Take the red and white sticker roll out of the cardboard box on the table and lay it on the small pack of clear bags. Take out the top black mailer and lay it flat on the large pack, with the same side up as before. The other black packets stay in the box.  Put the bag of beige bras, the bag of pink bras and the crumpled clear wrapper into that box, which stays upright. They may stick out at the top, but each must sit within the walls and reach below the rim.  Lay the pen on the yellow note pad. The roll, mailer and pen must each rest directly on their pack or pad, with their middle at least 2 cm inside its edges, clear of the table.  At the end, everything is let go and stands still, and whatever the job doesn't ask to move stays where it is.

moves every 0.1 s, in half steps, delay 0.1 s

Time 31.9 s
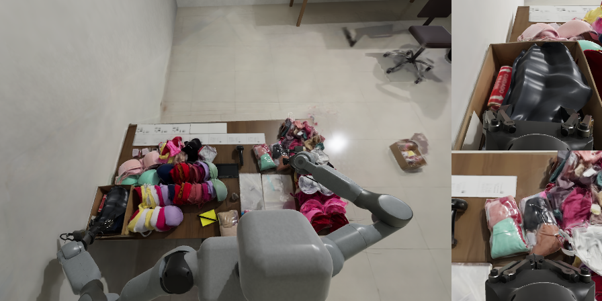C562 R588778377499590544600500503000e644684278 L316798305501567575600500499080e383716205

L504412517
L504426517
L504448515
L502462512
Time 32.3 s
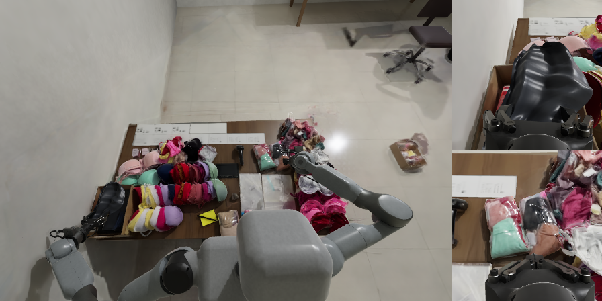C562 R588778377499590544600500503000e644684278 L316784308501566575600500498080e383711201

L501480506
L501490504
L501496504
L501496504
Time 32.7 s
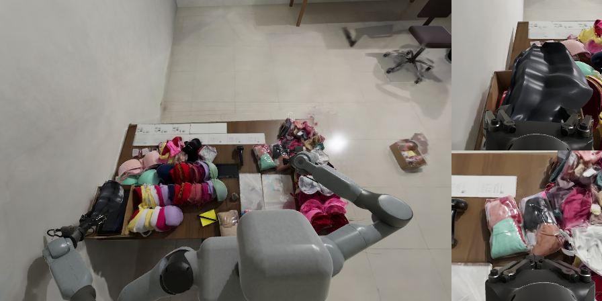C562 R588778377499590544600500503000e644684278 L316782308501566575600501498080e383710201

L502496502
L502496502
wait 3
L515500506
L529500510
L560498518500504500490
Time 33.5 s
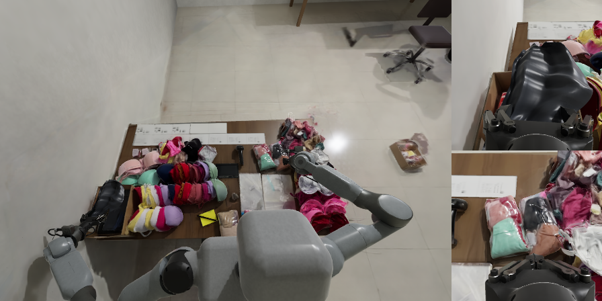C562 R588778377499590544600500503000e644684278 L319781309501566575600500498080e384711199

L582498524
L611496534502508500490
Re497482506 L630496541502510500490
Re497478506 L638496544502510500490
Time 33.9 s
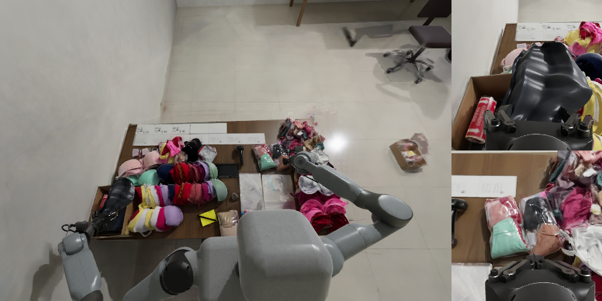C562 R588778377499590544600500503000e644684278 L337781315503566575600501495081e389713193

L642496544502508500490
L644498542502508498490
L648494545502510498490
L644494544502510498490
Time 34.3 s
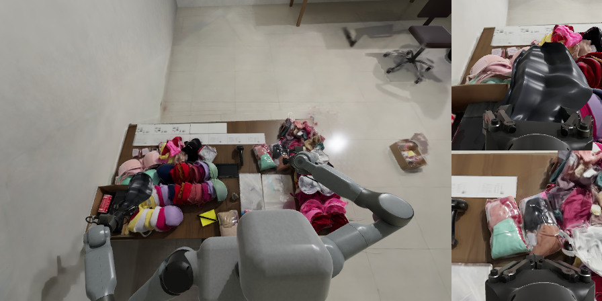C562 R588778377499590544600500503000e643682278 L364781323506566575600501491081e393716188

L644494544502508498490
Re495480505 L642494542502508498490e493496507
Re495478507 L646494543504510499490e482488516
L645500535502510498490
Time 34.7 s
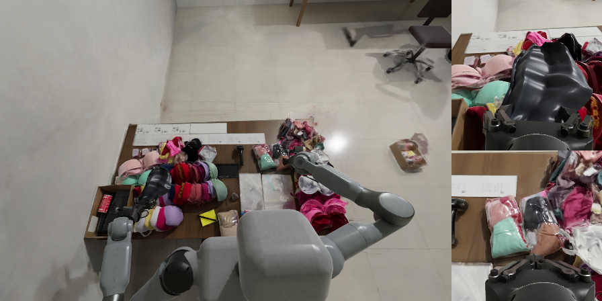C562 R588778377499590544600500503000e643680278 L390780331509565576599502487081e393718190

L647502531500508498490
L647498533502508498490e470498543
L649496531502510498490e458488557
Re495480505 L647502521500510498490
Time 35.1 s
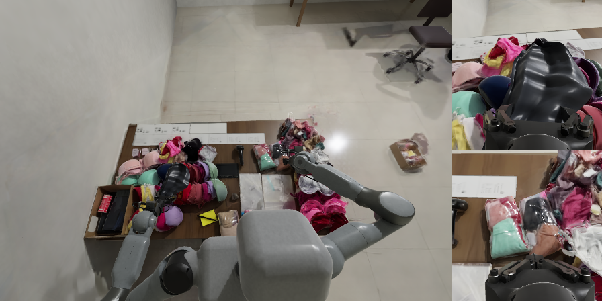C562 R588778377499590544600500503000e643679279 L417781337512564576599501483081e388719198

Re495478507 L647504519502510498490
L649504515502510498490e464510592
L650506513500510498490e469518605
L646508508498514498490
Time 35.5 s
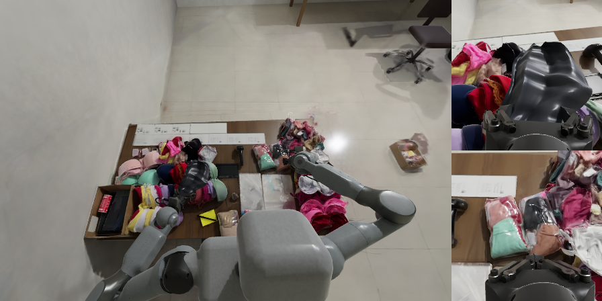C562 R588778377499590544600500503000e642677279 L445782341516564575598502478081e385725212

L648508507498516498490
Re495480505 L646506506500514498490
Re493478507 L647506505500512498490e550590579
L645508500500512498490e538560600
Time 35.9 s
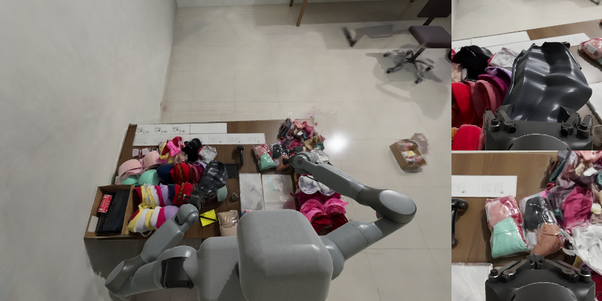C562 R588778377499590544600500503000e642676280 L473785342522565573595501470081e392741228

L644514496500514500490
L642518490500514500490
L641520488498514500490e560546598
L639520485498514500490e567542595
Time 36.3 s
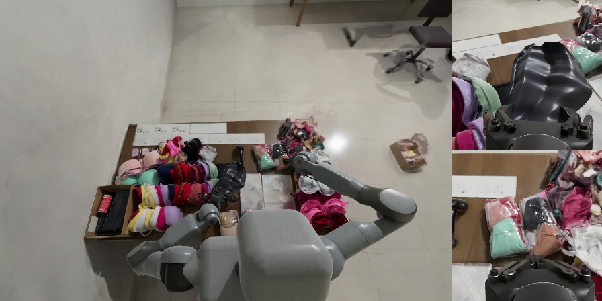C562 R588778377499590544600500503000e642674280 L501788340529565570592500462080e403753246

Re493480507 L637520487500514500490
Re493478507 L639522483498512500490
L635524485498512502490e594534570
L635522485500512502490e594524568
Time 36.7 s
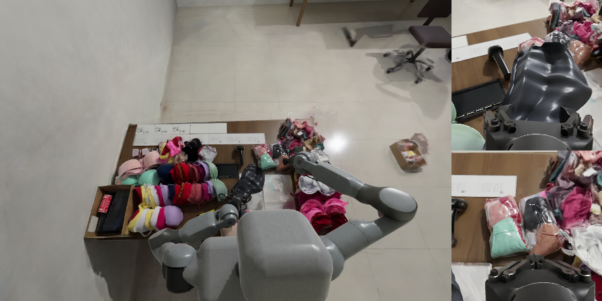C562 R588778377499590544600500503000e641672281 L529791337535565567589500454080e420761261

L633524487500512502490
R500510488494502497500 L631532484500512502490
R497516475491502495500e486476518 L622538489500512502490
R494528455485502490500e476470531 L606552487498512502490e570492555
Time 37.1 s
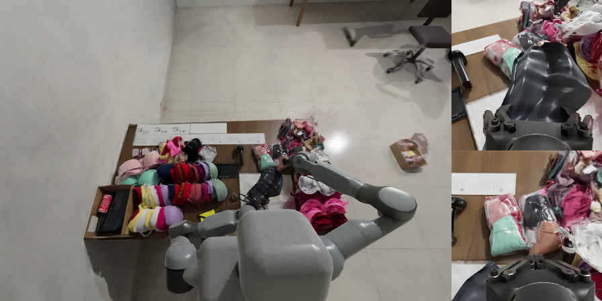C562 R588780375500591541600499502000e639670283 L556796334541566564584500446080e439765271

R490538438478502485500 L588558491500510502490e553484559
R484550419472500482500 L565566494501506504490
R482556407469500478500 L555568493
R484558407468502480500 L541574493e539492523
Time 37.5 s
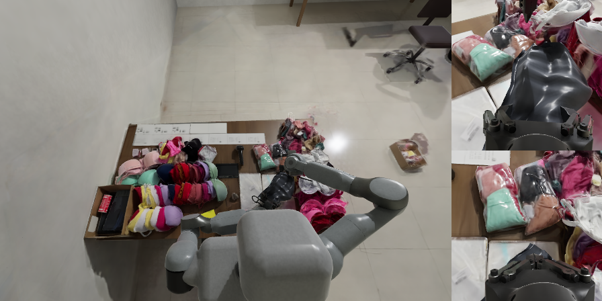C562 R586788359512596524599487500000e633667292 L572807332543566562582500443080e450764278

R482552417472500482500 L535580490e534492520
R490542434478502483500 L523576497
R493536445480502485500 L518570498
R497526463485500490500 L508556497
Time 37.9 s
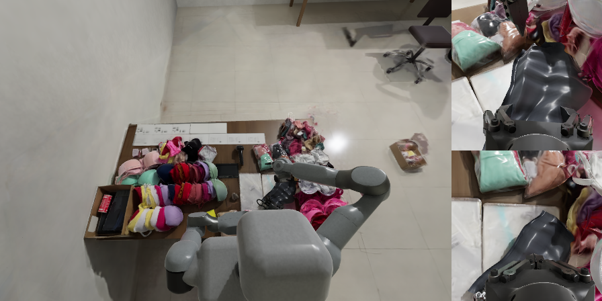C562 R583797345522597507597477502000e625667302 L578821331543566562582500443080e456763279

R499520474491500493500e488520517 L504542497
R504510486495500495500e499518506 L502520498
R499506494 L502508498
R504500501
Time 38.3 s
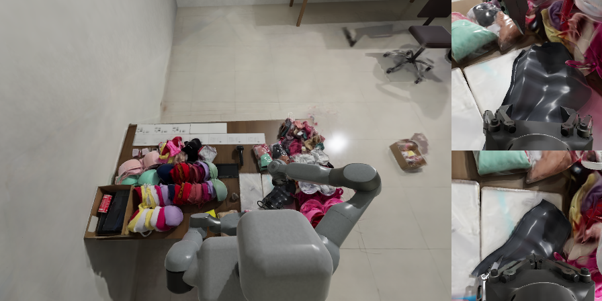C562 R582799342525597502597475504000e622670305 L579826330543566561582500443080e458764279

R504500501
R504500501
R504500501
R504500501
R504500501
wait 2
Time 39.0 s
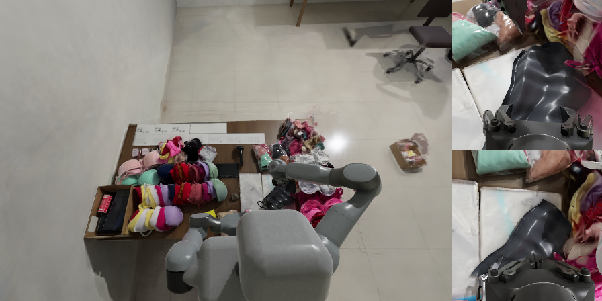C562 R583799342526597502597474503000e622670305 L579827330543566562582500443081e459764279

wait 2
R504514501 L498500500500500500514
R508530499 L498500500500500500510
R517562496 L500500500500500500508
R521582495e503556508
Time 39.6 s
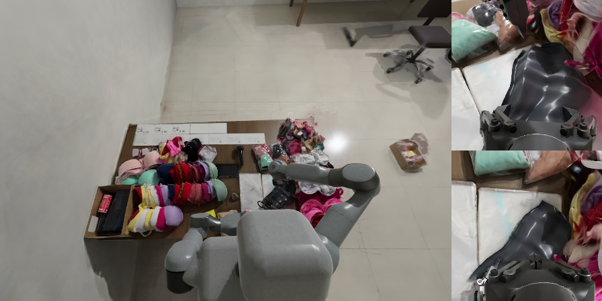C562 R584805343525597503597475503000e622673306 L579827330543566562582501443089e459764279

R523582493e503558506
R515572492
R513556496
R509544495
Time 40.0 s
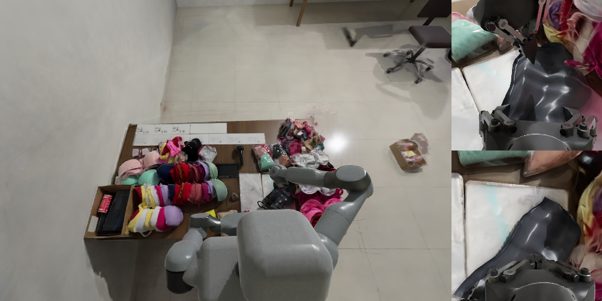C562 R588819342526597503597474503000e622681307 L579827330543566562582501443089e459764279

R507538495 Le498494512
R506534497 Le498494512
R504520497
R500508498e504512497
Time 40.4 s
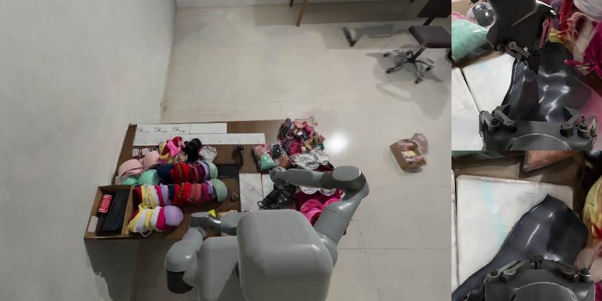C562 R590824342526597502597474503000e621685308 L579827330543566562582501443089e459763280

R498504498e504508497
hold
L498486500
L497470496
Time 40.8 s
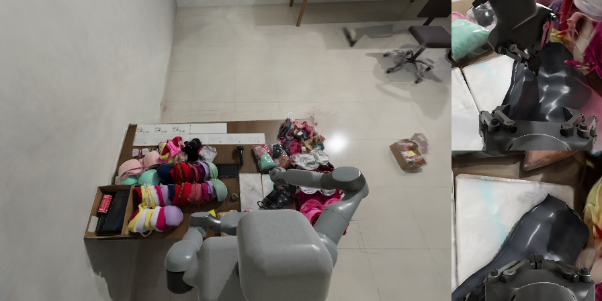C562 R590825342526597502597474503000e621686308 L579826330542566562582501443089e458763280

L497452494
L497442494
L487420494
L475406491
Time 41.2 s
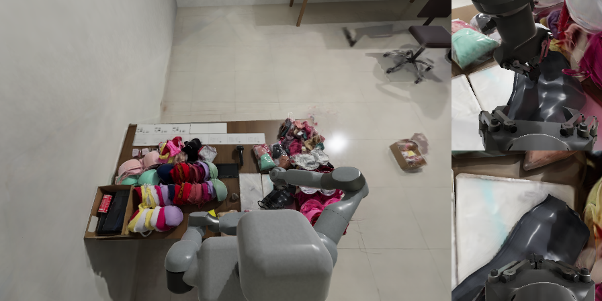C562 R589825342526597502597474503000e621686308 L576816328542567561582501443089e453761282

R496484499 L436408494495518509490
R492468499 L398424491491536521490e389432579
R485436508 L370438510493540523484e366380618
R480412518 L370448506495540524489
